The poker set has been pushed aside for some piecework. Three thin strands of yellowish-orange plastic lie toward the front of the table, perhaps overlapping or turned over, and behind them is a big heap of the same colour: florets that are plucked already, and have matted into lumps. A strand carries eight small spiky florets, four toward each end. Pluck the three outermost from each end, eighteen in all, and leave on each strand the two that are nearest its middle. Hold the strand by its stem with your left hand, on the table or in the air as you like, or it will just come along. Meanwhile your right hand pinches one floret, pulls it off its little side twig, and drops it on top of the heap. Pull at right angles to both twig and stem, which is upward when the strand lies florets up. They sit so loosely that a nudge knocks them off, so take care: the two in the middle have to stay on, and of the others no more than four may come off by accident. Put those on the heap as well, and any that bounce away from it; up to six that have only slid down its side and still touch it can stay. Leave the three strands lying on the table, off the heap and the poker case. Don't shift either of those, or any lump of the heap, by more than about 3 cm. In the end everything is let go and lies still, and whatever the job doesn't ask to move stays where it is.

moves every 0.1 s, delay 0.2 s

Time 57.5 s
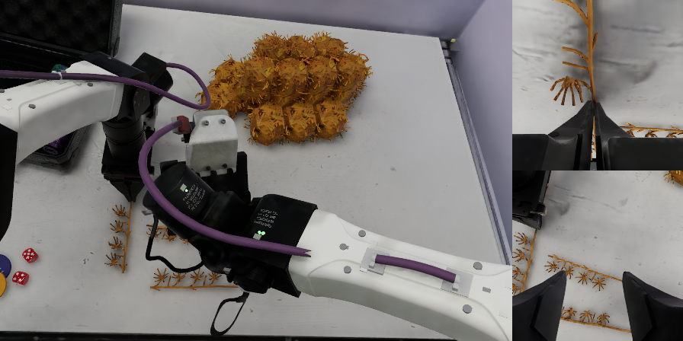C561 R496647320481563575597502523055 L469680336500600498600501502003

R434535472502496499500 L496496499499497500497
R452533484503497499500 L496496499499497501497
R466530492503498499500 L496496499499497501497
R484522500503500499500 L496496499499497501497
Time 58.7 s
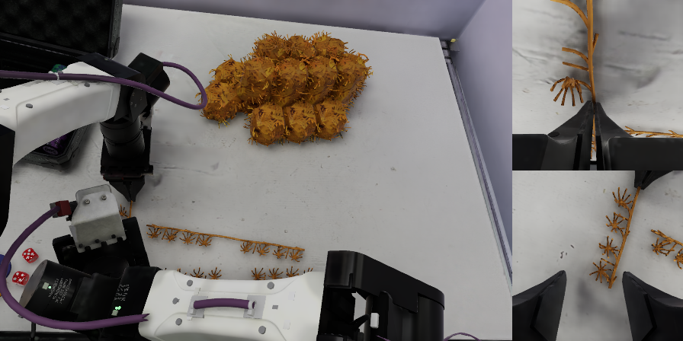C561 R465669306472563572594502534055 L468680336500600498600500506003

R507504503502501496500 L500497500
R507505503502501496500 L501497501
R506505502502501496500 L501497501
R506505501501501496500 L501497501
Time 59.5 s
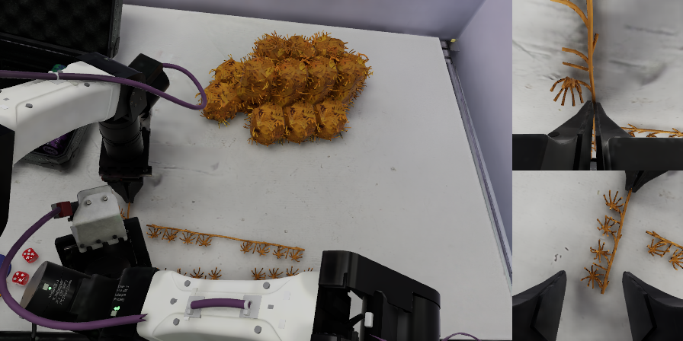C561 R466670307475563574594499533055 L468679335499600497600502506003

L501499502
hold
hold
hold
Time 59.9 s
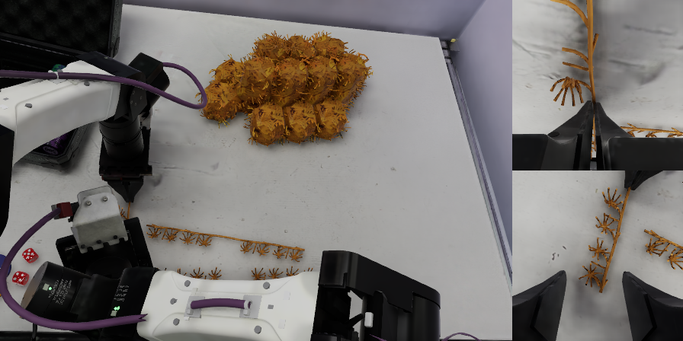C561 R466670307475563574594498533055 L468679335499600497600502506003

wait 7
R495503501
R492507502500500502500
R493510502
R493514502500500501500
R495515501
R497514501
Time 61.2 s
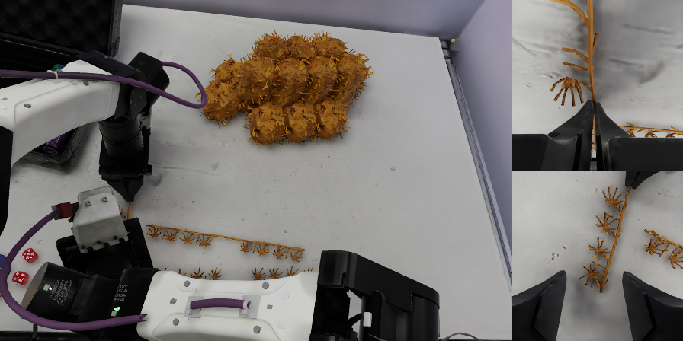C561 R466671307475563574594499533055 L468679335499600497600501506003

R497511501500500500485
R497508501500500500485
R496507501500500500489
R497508501
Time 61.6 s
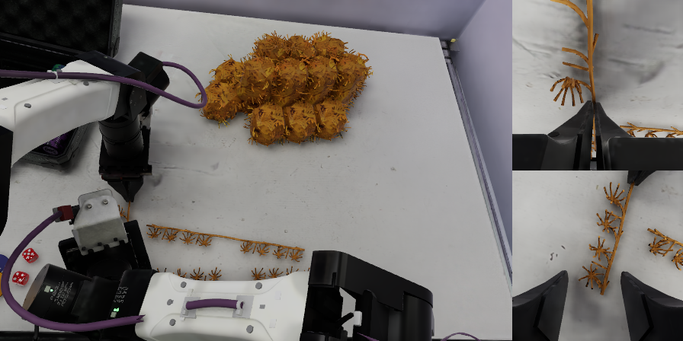C561 R466672307475563574594498533041 L468679335499600497600501506003

R496508501
R497506501
R497502501
R496498501500500502469
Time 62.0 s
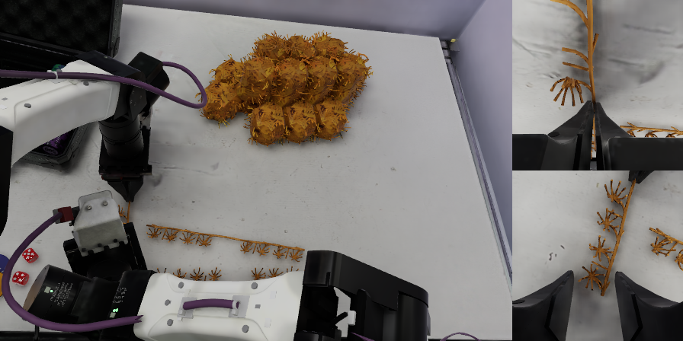C561 R466674307476563574594497533041 L468679335499600497600501506003

R497496501500500502469
R497497501500500501477
R499497501500500501493
R499497501500500501493
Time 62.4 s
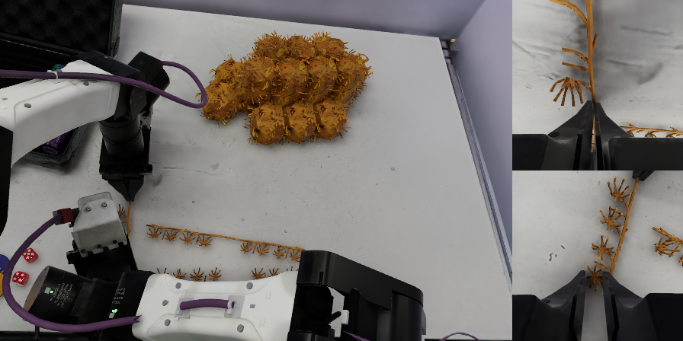C561 R466675307476563573594497533017 L468679336499600498600501506003

R499497501500500501493
R499495501
R499492501
R500489500
R501485500500501500490
R501475498500500500490
R501466495501499501490
R508449497502499504490
R515434499503498506490
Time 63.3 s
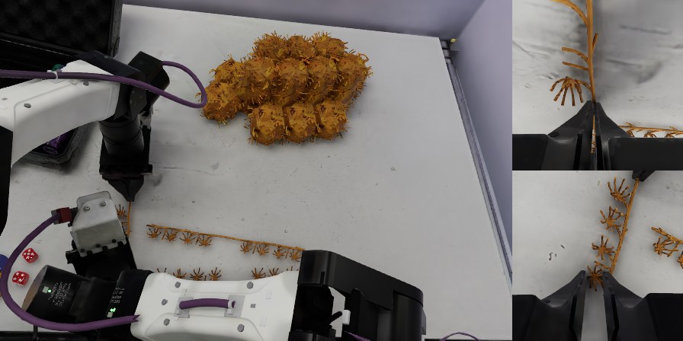C561 R466674307477564573594496534017 L468679336500600498600501506003

R539425506503497506490 L499502499
R561425512504496504490 L498508501
R581439522503496501490 L498511500
R586459529502495497490 L499510499
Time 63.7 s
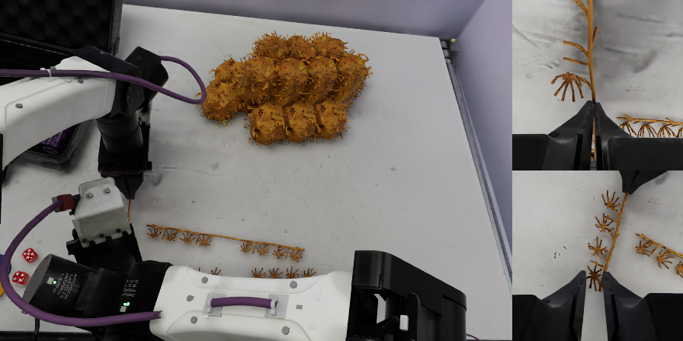C561 R472656308471560574594502535017 L468676336500600499600500507003

R582478537500494494490 L500507499
R574486542500492494490 L500505499
R564482553501492497490 L500503499
R556476560503491500490
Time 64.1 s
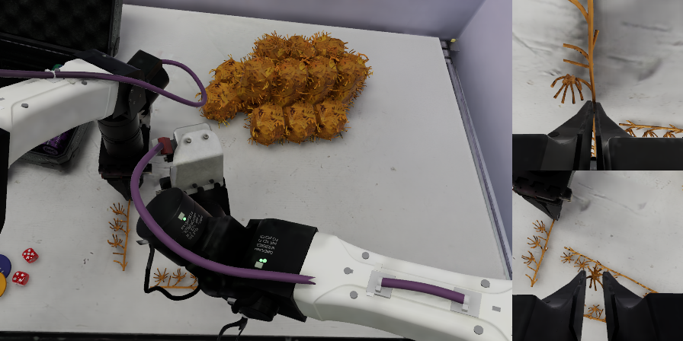C561 R500643321473559576594500533017 L468679336499600498600501506003

R547472568504491501490
R541471573505491502490
R531468580506491503490
R523468587507491503490
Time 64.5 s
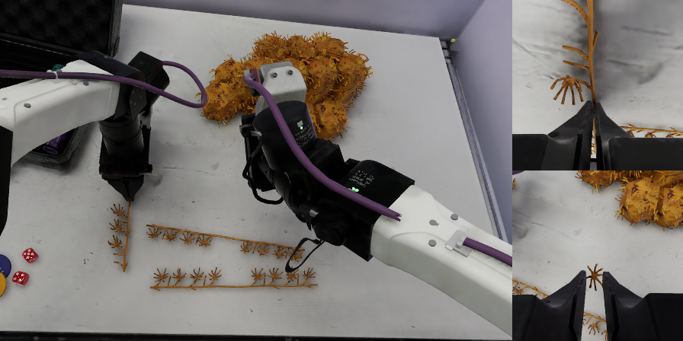C561 R523637343477559578596499529017 L468679336499600498600501506003

R518476590506491502490
R517482590505491502490
R515489587504492502490
R515494584503493502490
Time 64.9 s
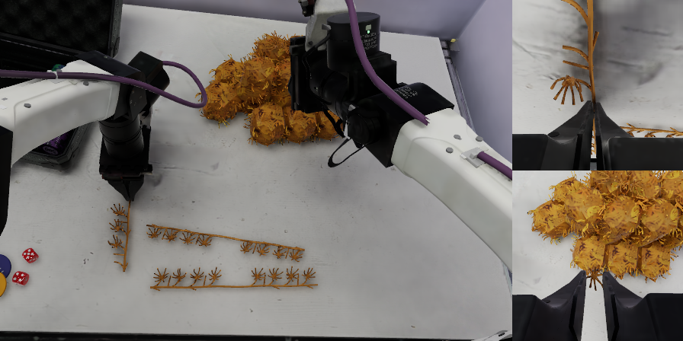C561 R535630373477555581596499528017 L468679336499600498600501506003

R512504570502494502490
R510513558500494501490
R505518535498494501490
R500516521498495501490
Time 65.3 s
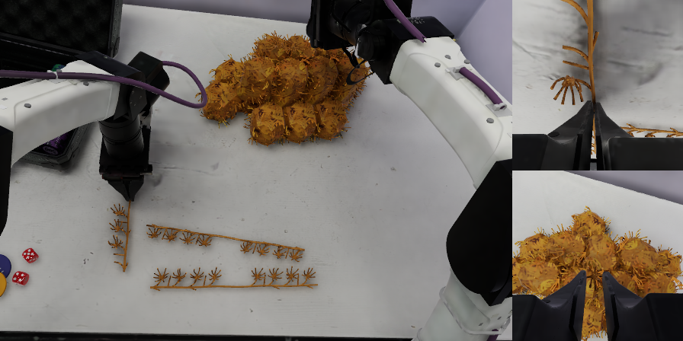C561 R543630400476551583596499528017 L468679336499600498600501506003

R496508507499495502539
R493499501500495502539
R492494501501496502534
R493494501501496502500
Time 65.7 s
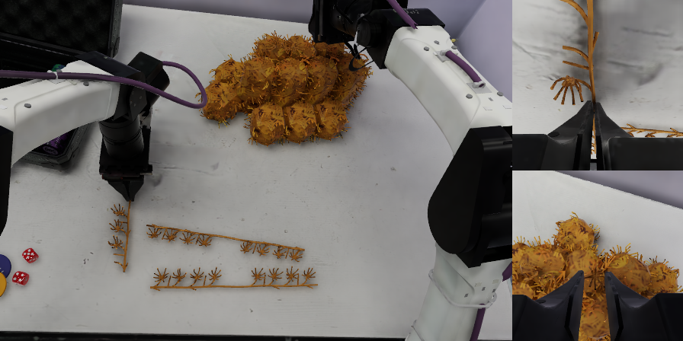C561 R545636405475554581595499530052 L468679336499600498600501506003

R494495501501497502500
R494497500500497502500
R495498500
R496498500
